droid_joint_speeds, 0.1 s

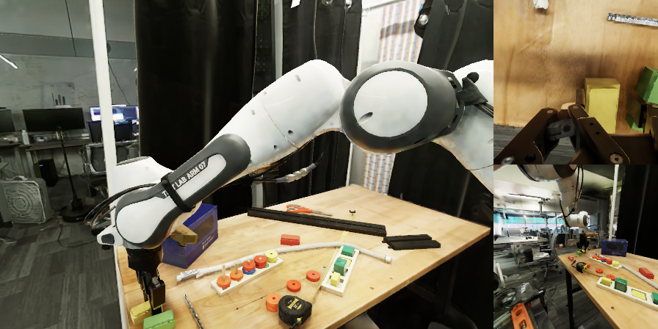R joints 11 44 16 -83 -13 125 -54, 660 281 21, -1 -2 -100, -99 10 1, 42. Camera 134 472 482, 70 -67 -25, -70 -72 -2

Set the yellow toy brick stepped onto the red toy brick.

[0.00, 0.02, 0.01, 0.03, 0.02, -0.04, -0.02, 0.98]
